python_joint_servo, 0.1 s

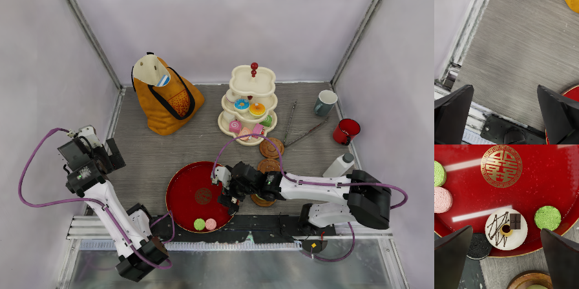R joints 66 72 35 -8 -7 -8, 110 -6 81, 16 69 -70, 98 -22 1, 86. L joints 39 43 60 -61 10 9, 167 408 238, 66 30 -69, 42 -91 1, 82. Camera -185 -6 963, 50 4 -86, 1 -100 -4
right.servo_j([1.153, 1.258, 0.617, -0.145, -0.121, -0.142])
right.gripper.move(0.086)
left.servo_j([0.673, 0.753, 1.042, -1.064, 0.179, 0.165])
left.gripper.move(0.082)

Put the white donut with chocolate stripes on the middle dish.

left.servo_j([0.668, 0.759, 1.041, -0.988, 0.170, 0.157])
